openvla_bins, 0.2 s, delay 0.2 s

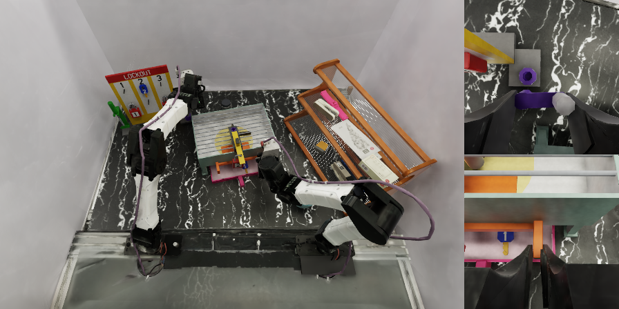R 117 28 999, -18 -54 82, 98 -18 9, 10. L -181 -217 1110, -21 -30 93, 96 -25 13, 57. Camera 962, -2 -51 -86

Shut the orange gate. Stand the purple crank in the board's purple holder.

128 128 128 128 128 128 0 128 128 128 128 128 128 46
